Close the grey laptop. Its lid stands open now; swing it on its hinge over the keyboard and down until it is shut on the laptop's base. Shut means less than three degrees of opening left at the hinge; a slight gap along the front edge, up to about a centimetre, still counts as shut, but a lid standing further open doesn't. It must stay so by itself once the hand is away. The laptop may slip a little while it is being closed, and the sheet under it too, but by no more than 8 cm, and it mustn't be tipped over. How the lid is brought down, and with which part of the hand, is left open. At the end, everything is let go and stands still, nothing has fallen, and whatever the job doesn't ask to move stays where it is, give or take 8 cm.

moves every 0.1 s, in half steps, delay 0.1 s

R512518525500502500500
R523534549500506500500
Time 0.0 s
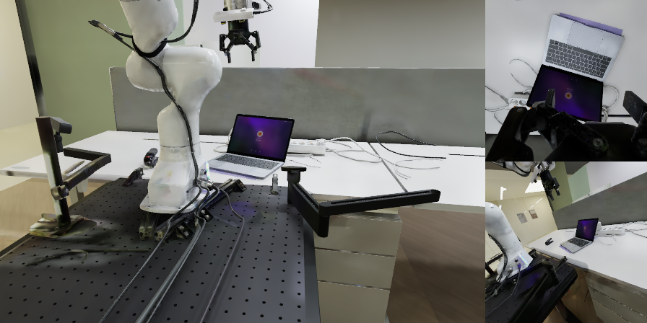C519 R500509553509599510403506525084e449431435

R539558582501508503500
R550574605501512503500
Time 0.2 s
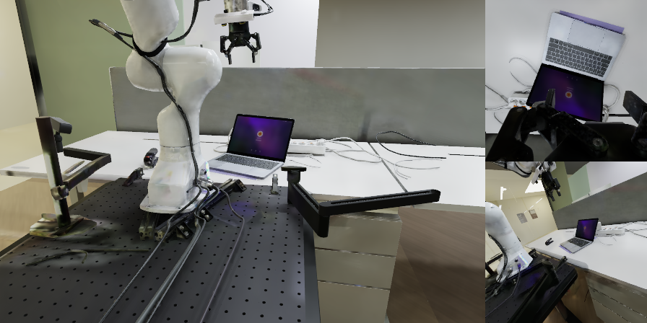C519 R501511555509599511404506526084e450430437

R559584624499514504500
R561588632499516504500
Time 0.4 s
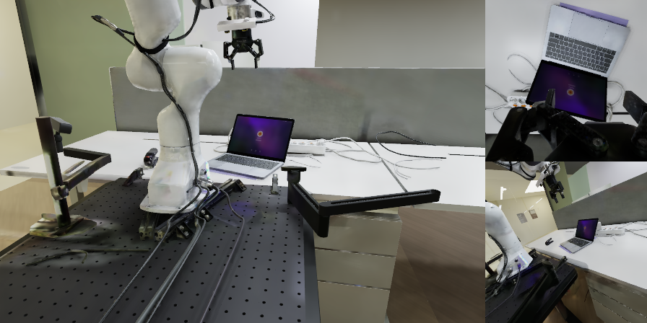C519 R505518563509599511404506528084e454428447

R563588636499516504500
R563588636501518506500
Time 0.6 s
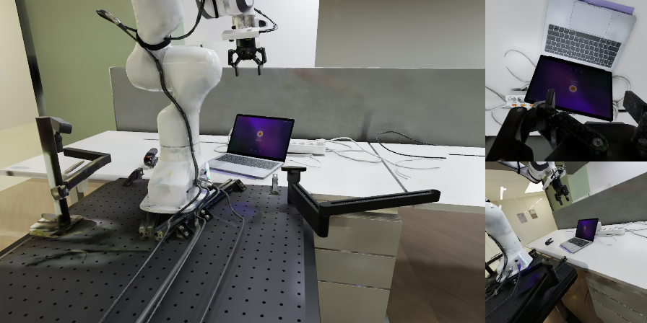C519 R509525571509599510405505531084e457428458

R564588634501518506500
R564588634501518506500
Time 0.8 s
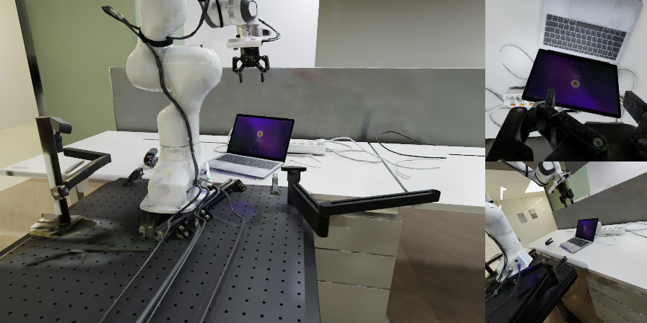C519 R511530578508599510406504534084e460428467

R562588633502516504500
R564590634502516504500
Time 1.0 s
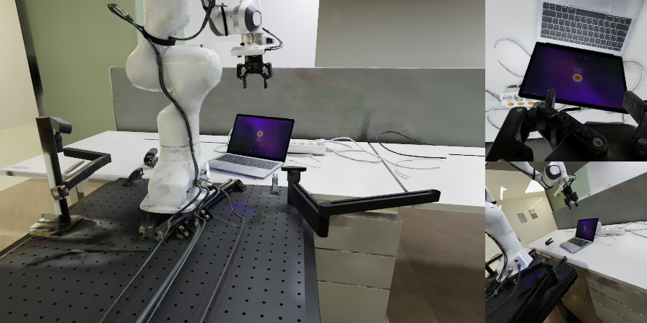C519 R515537586507599510407503537084e463431477

R562592633501516503500
R565592633501516503500
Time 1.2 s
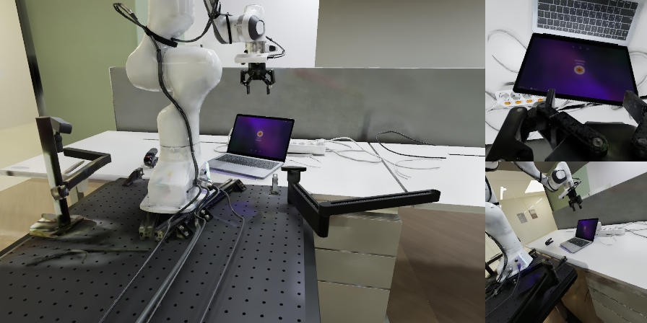C519 R519544594507599510408502540084e467435488

R563590629502516504500
R561586625503516502500
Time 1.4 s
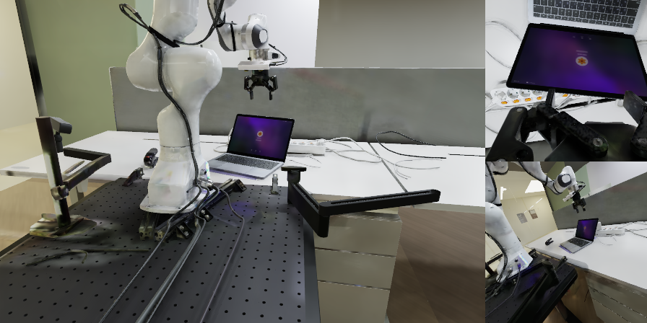C519 R523551602507599509410502543084e470440497

R552574609503514502500
R544562597503512502500
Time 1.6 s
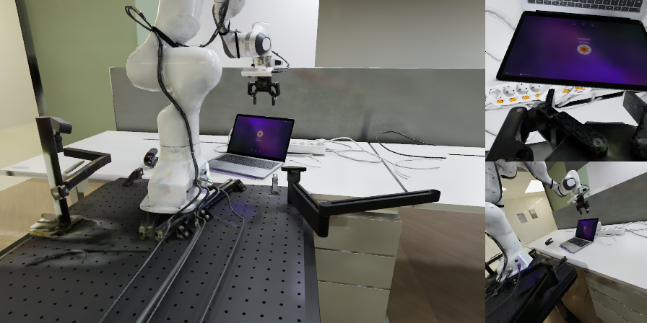C519 R526558609506599509411502545084e473446505

R530536571503510502500
R518514548503506502500
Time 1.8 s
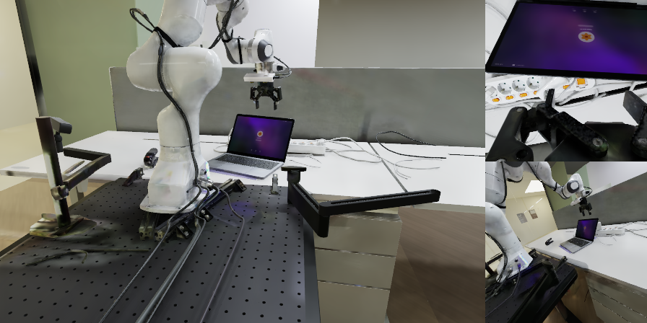C519 R530564616507599509412502547084e475452512

R510498528503506502500
R505490518
